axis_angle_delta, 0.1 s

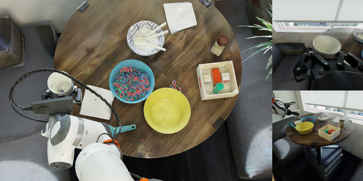R 664 331 66, 90 4 -43, 4 -100 0, 79. Camera 299 90 1255, 25 -3 -97, -11 -99 0

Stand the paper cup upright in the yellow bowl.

position: -0.3 -0.4 4.6; rotation: -0.13 -0.46 -0.88 0.3; gripper: 7.8
